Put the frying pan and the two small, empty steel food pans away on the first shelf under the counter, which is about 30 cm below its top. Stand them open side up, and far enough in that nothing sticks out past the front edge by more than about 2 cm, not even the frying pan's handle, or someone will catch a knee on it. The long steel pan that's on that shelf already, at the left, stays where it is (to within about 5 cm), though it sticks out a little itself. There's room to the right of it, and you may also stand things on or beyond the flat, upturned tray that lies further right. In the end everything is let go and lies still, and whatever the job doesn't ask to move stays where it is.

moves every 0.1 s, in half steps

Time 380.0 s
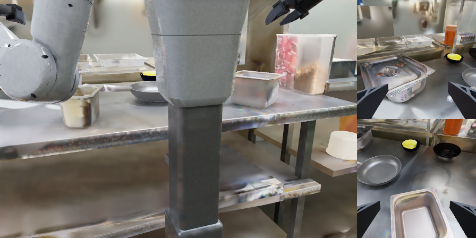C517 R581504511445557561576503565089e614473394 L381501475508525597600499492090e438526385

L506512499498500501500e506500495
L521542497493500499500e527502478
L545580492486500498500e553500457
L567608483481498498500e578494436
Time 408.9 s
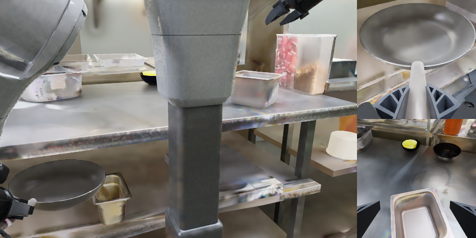C517 R581504511445557561576503565089e614473394 L409608403504563578600504492022e454504346

L427590662515436504490e518600593
L440584662512442501490e516590603
L457576660510448497490e513578609
L472560658507456497490e510564608
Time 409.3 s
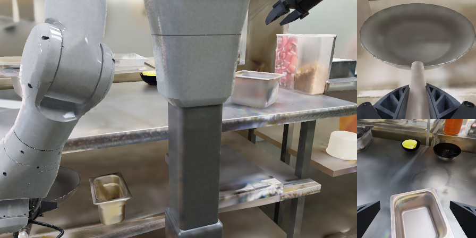C517 R581504511445557561576503565089e614473394 L399628431472561574594503533022e458521365

L482546651505464497490e507550603
L490532636504470498490e505538593
L495520618504478498490e502526579
L498508592502486499490e500518560
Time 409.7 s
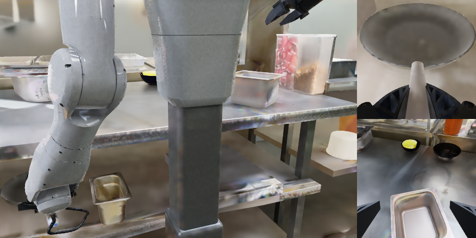C517 R581504511445557561576503565089e614473394 L399637453460563567586500551022e459528382

L496498560503492501490e500510538
L492490530e501504515
L489490514
L487488511
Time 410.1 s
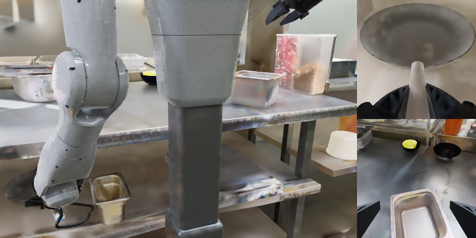C517 R581504511445557561576503565089e614473394 L399638457459563566585500553022e459529386

L487488511
L487488511
L487488511
L489490510
L492492506
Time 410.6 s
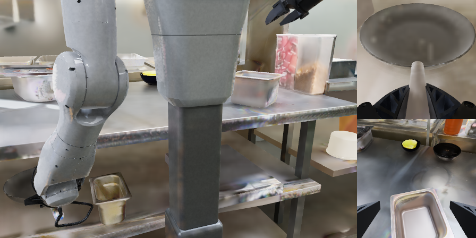C517 R581504511445557561576503565089e614473394 L398636458458562567585500553022e459529386

L495496503
hold
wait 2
L500504500
L500508500
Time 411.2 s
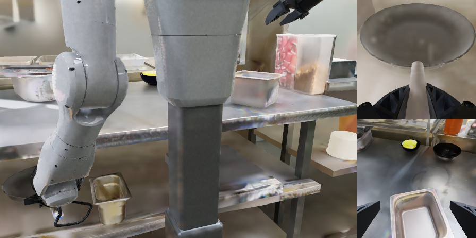C517 R581504511445557561576503565089e614473394 L398637459458561567585500553022e459529386

L500508500
L500508500
L500506500
L501506502
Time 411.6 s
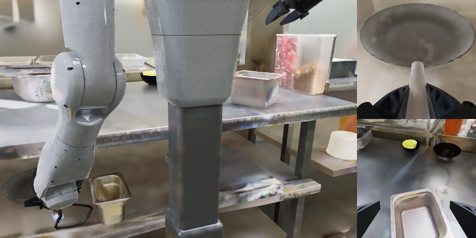C517 R581504511445557561576503565089e614473394 L398638458458561567585500553022e457529388

L501508502
L501508502
L501508502
L500510500
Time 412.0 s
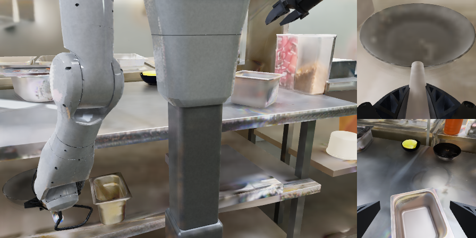C517 R581504511445557561576503565089e614473394 L397639459457561567585500553022e456530390

L502512499
L505514496
L508514494
L510518493
